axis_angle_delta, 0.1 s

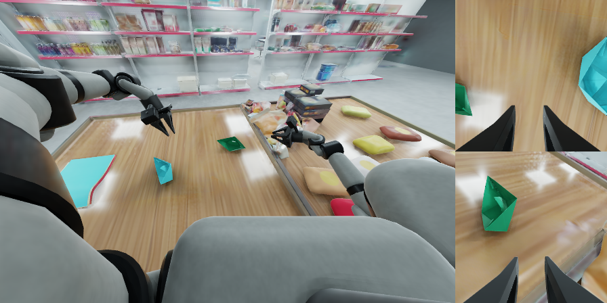R 589 -193 152, 52 78 -34, 85 -47 24, 23. L 469 276 255, -19 -32 -93, -31 92 -25, 23. Base. Camera 66 59 563, 70 -2 -72, -1 -100 2

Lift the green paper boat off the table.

right position: 0.0 0.3 0.3; rotation: 0.11 -0.91 -0.39 0.5; gripper: 2.4
left position: 0.0 0.1 -0.2; rotation: -0.11 -0.07 0.99 0.2; gripper: 2.3
base: 0.0 0.0 0.0
